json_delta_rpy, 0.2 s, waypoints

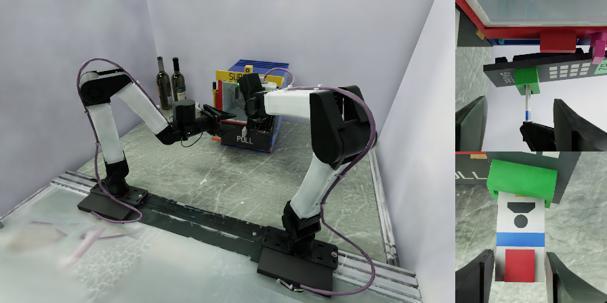R 315 -110 192, 84 2 -54, 2 -100 1, 33. L 331 14 187, 88 -47 -7, 2 -10 99, 45. Camera -447 -266 627, 77 29 -58, 35 -94 0

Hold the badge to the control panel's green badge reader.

{"right": {"position": {"x": 0.2, "y": 0.2, "z": 0.2}, "rotation": {"roll": 0.1, "pitch": 0.0, "yaw": 0.0}, "grip": 0.00}, "left": {"position": {"x": 0.0, "y": 0.0, "z": -0.2}, "rotation": {"roll": 0.0, "pitch": 0.1, "yaw": 0.0}}}
